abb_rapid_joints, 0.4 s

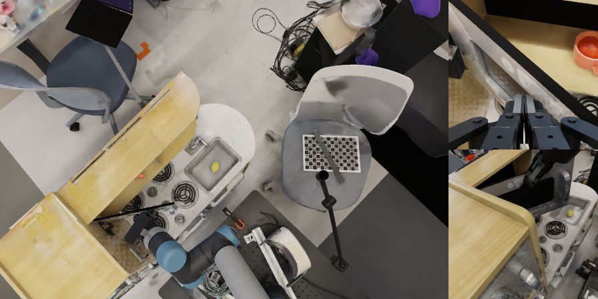R joints -187 -85 130 -175 -76 -16, 564 129 393, 65 17 -74, 26 -97 0, 1. Camera 363 -111 1483, 16 -14 -98, -69 -73 -1
MoveAbsJ [-186.9,-85.2,130.1,-175.4,-75.5,-16.3], vmax, fine, tool0;
g_MoveTo 1.4;

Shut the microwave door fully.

MoveAbsJ [-186.5,-80.6,126.1,-177.6,-78.7,-12.2], vmax, fine, tool0;
g_MoveTo 0.0;
